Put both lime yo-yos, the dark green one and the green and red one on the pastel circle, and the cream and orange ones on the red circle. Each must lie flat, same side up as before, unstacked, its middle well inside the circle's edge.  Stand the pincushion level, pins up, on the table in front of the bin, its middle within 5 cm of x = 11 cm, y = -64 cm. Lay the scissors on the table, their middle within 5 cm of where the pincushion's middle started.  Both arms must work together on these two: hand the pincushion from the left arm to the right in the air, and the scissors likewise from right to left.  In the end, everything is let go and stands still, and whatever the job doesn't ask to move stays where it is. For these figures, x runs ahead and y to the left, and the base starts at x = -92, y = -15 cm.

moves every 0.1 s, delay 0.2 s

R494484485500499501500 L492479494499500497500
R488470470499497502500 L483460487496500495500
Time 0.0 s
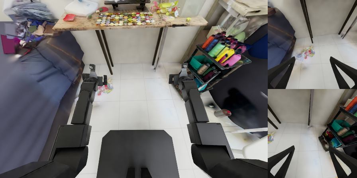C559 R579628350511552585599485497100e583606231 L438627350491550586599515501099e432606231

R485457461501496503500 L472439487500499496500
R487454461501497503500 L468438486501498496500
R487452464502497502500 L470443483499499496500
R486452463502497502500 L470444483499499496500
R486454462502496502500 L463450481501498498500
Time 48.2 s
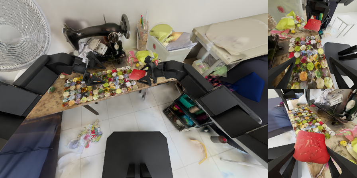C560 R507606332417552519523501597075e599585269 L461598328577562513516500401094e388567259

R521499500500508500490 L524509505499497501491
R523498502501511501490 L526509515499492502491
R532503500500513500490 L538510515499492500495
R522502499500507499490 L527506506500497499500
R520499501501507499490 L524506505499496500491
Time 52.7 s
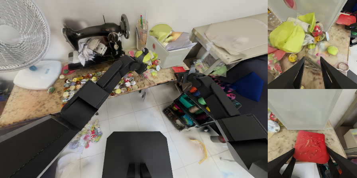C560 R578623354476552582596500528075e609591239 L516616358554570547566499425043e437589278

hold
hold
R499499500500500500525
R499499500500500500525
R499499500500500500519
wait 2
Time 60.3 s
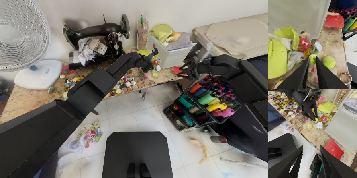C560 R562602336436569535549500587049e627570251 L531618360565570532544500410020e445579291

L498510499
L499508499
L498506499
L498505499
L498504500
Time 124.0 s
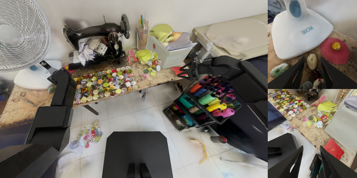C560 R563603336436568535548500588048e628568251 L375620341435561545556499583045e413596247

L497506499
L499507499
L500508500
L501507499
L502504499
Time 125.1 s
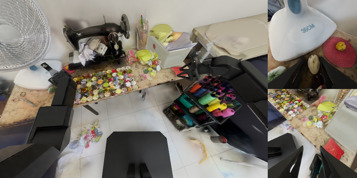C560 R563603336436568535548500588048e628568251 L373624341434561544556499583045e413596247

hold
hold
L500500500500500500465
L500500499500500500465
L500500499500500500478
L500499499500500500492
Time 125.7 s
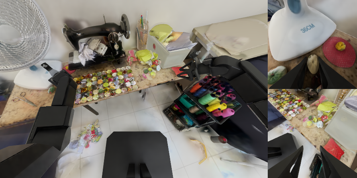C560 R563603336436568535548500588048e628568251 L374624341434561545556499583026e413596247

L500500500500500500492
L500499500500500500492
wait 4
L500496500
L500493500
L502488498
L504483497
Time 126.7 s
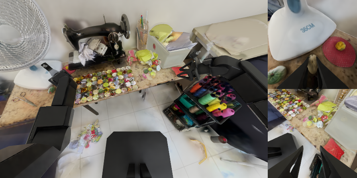C560 R563603336436568535548500588048e628568251 L374624341435562544556499583019e413596247

L507474497
L509471494501501503490
L513479494502509503490
L517489496502517503490
L514498497501519503490
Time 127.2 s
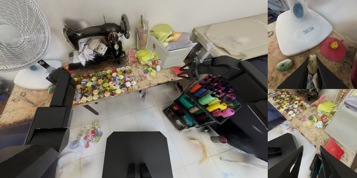C560 R563603336436568535548500588048e628568251 L378616339436563545556497583019e412595245

L509497503501518504490
L503495508502518503490
L499496509502518503490
L493498508500517504490
L489499511500516503490
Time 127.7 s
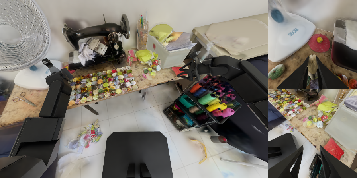C560 R563603336436568535548500588048e628568251 L385615342454559566580496559019e405594236

L483500514500515503490
L481503516500515503490
L480502518500515503490
L480499520500515503490
L484500512500508503490
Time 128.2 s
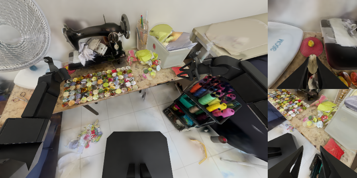C560 R563603336436568535548500588048e628568251 L384616350477556580595497530019e396587234

L487507508
L495511509
L497509512
L500506508
L501508504
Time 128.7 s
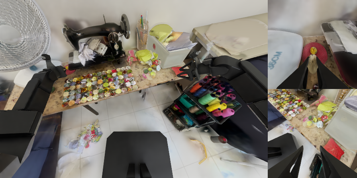C560 R563603336436568535548500588048e628568251 L379616356484554582598498520019e392582239

L501509502
L501510502
L502508502
L502507502
L501507502
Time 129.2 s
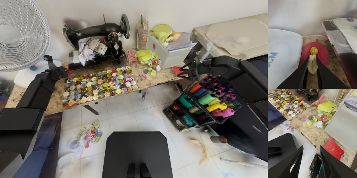C560 R563603336436568535548500588048e628568251 L378620357484555582598498520019e393582241

L502505502
L502503502
L502501502
L502500502
L501500502
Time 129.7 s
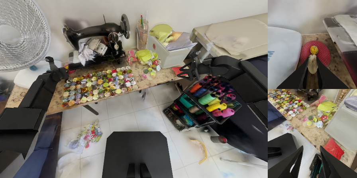C560 R563603336436568535548500588048e628568251 L378622357484555582598498521019e393582242

L502500502
L501500502
hold
hold
hold
hold
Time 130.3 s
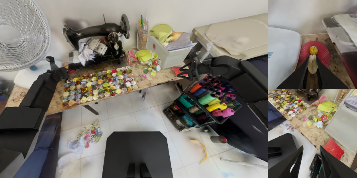C560 R563603336436568535548500588048e628568251 L379622358484555582598499520019e393582242

L500500500500500500523
L500500500500500500523
L500500500500500500518
hold
hold
hold
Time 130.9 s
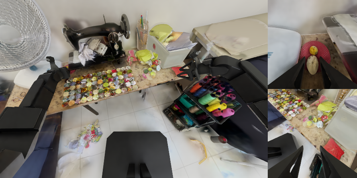C560 R563603336436568535548500588048e628568251 L379622358484555582598499520041e393582242

hold
L500496500
L500493499
L501489494
L502485489
L504484479
L500484469
L497485470500493500500
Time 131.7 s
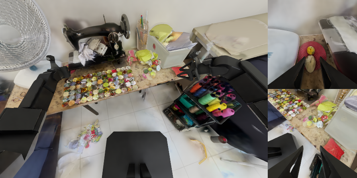C560 R563603336436568535548500588048e628568251 L381620356485555582598499519041e393583240

L496486474500486500500
L505487479501484499505
L515492479501484497505
L517495479500484497506
L515493478500484498500
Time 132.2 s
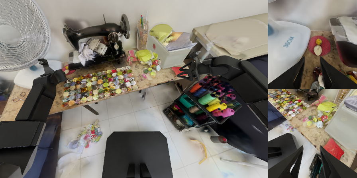C560 R563603336436568535548500588048e628568251 L380616343467558575592500540044e395587231

L510495478500484498505
L507498477500485498500
L502501478499485498505
L500502479499484498500
L498502480499484498505
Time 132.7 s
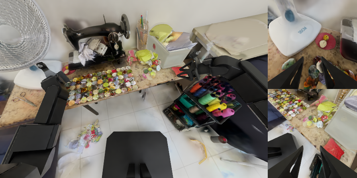C560 R563603336436568535548500588048e628568251 L382614333447560560574498567051e405594231

L498502481499484498500
L495499484499485499505
L495499488500488498500
L494502488499490499500e509504503
L496502492499494499500e508504501
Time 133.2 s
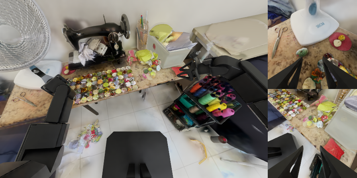C560 R563603336436568535548500588048e628568251 L380615323433562541551499586057e410597232

L497502493500494497500
L493499492500493499500
L492498492500492500500
L493500491500493499500
L494501492500493498500
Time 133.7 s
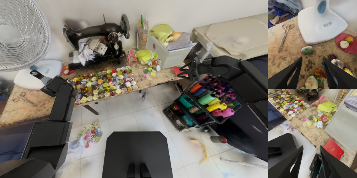C560 R563603336436568535548500588048e628568251 L379616319429563532542500591058e413599234

L493500490500493499500
L495500495500496499500
L496499497
L496499498
L496498498
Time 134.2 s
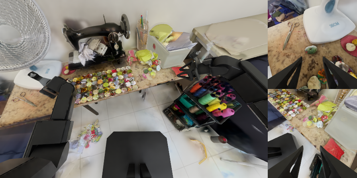C560 R563603336436568535548500588048e628568251 L378617316428564526535500594058e414599235

L496498498
L496498498
L497499498
L498499499
hold
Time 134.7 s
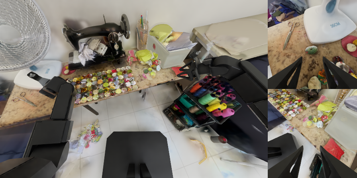C560 R563603336436568535548500588048e628568251 L377616316428564526534500594058e414599235

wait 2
L487502503501495500506
L478504506501491500506
L481505506501491498500
L488509504500496498500
L491513502
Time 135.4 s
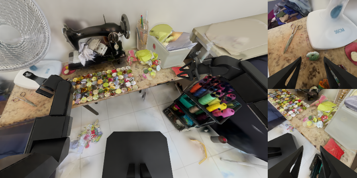C560 R563603336436568535548500588048e628568251 L371616317425563521526499596063e414598238

L492512501
L497506502
L501506502
L502508502
L502511501
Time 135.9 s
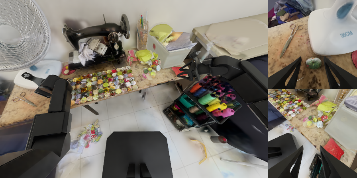C560 R563603336436568535548500588048e628568251 L366619318425563519523499597063e414598240

L502509500
L503508500
L503509501
L503508500
L503505500
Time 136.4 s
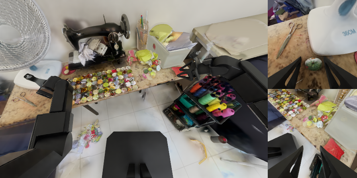C560 R563603336436568535548500588048e628568251 L366622318425563519523499597063e416599240

L502502501
L502502501
L503502501
L503502501
L502501501
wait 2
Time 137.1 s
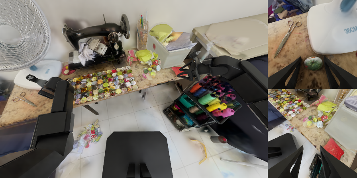C560 R563603336436568535548500588048e628568251 L366624318425564519523499597063e416599241

hold
L501500500500500500460
L501500500500500500460
L500499500500500500460
L500500500500500500472
L500499500500500500472
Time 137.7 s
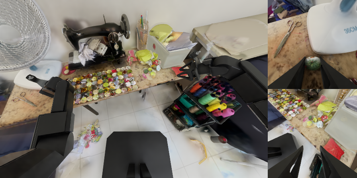C560 R563603336436568535548500588048e628568251 L366624318425564519523499597038e416599241

L500500500500500500472
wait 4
L500497500
L501494500
L503487499
L505483498
L509475499500502503490
L509468498500502503490
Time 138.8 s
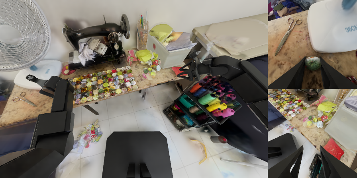C560 R563603336436568535548500588048e628568251 L368623318428567518522498597038e416599241

L519476502501507503490
L530488506501513504490e506505487
L536498503500514503490e511508484
L541502502500514500490
L540499505500515501490
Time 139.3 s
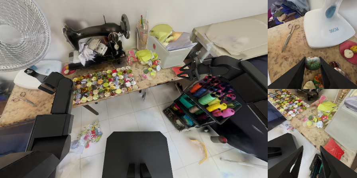C560 R563603336436568535548500588048e628568251 L377615320428565525531498595038e415598239

L537497505501514502490
L540499504500514501490
L542500503500515500490
L540499503500514501490
L539499503500514501490
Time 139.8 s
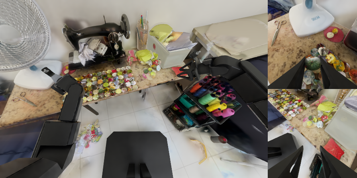C560 R563603336436568535548500588048e628568251 L395615323435565541552498585038e419601235

L541500504500515500490
L539499502501514501490e510505491
L540501502500514500490e511505491
L542502501500514499490
L539500502500514500490
